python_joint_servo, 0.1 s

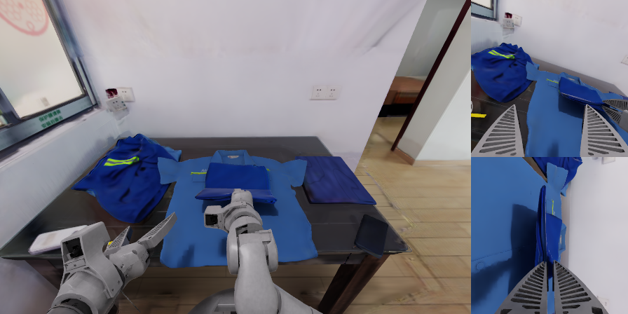R joints -66 -14 -62 -120 -111 -57 63, 380 24 142, 89 6 -45, 44 4 90, 9. L joints 141 -16 -10 -167 -17 31 -12, 215 251 195, 93 -3 -37, 10 -95 31, 119. Base. Camera -113 26 617, 84 0 -54, 0 -100 0
right.servo_j([-1.149, -0.244, -1.086, -2.089, -1.935, -0.987, 1.095])
right.gripper.move(0.009)
left.servo_j([2.460, -0.284, -0.169, -2.912, -0.296, 0.548, -0.208])
left.gripper.move(0.119)
base.move(0.000, 0.000, 0.000)

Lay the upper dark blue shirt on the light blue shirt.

right.servo_j([-1.181, -0.261, -1.096, -2.057, -1.861, -1.012, 1.026])
right.gripper.move(0.000)
